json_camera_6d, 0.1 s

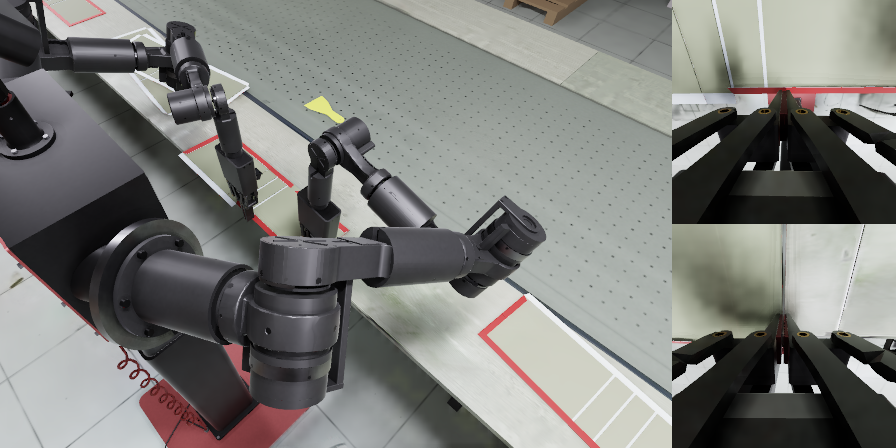R -49 75 1041, -7 55 83, 69 63 -36, 2. L -228 -25 1106, -1 61 80, 69 58 -43, 0. Camera 893, 0 -60 -80
{"right": {"position": [-0.049, 0.075, 1.041], "rotation": [0.723, -0.548, 0.420, 0.687, 0.632, -0.358], "gripper": 0.002}, "left": {"position": [-0.228, -0.025, 1.106], "rotation": [0.728, -0.541, 0.422, 0.686, 0.584, -0.434], "gripper": 0.000}}

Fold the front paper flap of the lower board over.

{"right": {"position": [-0.046, 0.078, 1.040], "rotation": [0.717, -0.555, 0.422, 0.695, 0.622, -0.362], "gripper": 0.000}, "left": {"position": [-0.223, -0.027, 1.112], "rotation": [0.726, -0.541, 0.425, 0.688, 0.578, -0.439], "gripper": 0.000}}
